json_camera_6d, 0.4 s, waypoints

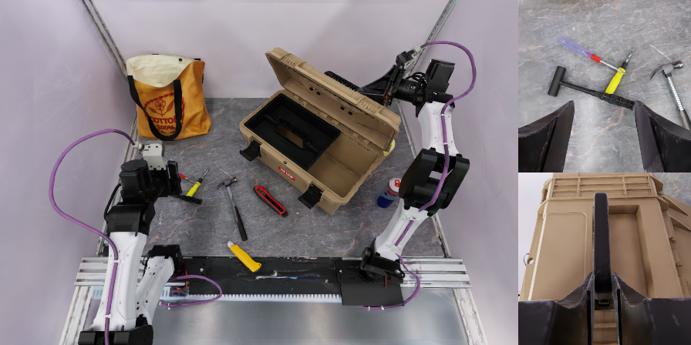R 310 -246 854, -86 -37 35, 31 17 94, 17. L -274 15 850, 2 -47 88, 100 -1 -3, 61. Camera 954, -3 -49 -87
{"right": {"position": [0.310, -0.246, 0.854], "rotation": [0.411, -0.911, 0.033, 0.305, 0.172, 0.937], "gripper": 0.017}, "left": {"position": [-0.274, 0.015, 0.850], "rotation": [-0.023, -0.885, -0.466, 1.000, -0.012, -0.027], "gripper": 0.061}}

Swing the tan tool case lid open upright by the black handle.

{"right": {"position": [0.344, -0.269, 0.883], "rotation": [0.511, -0.841, 0.178, 0.192, 0.313, 0.930], "gripper": 0.005}, "left": {"position": [-0.274, 0.015, 0.849], "rotation": [-0.024, -0.885, -0.465, 1.000, -0.015, -0.023], "gripper": 0.060}}
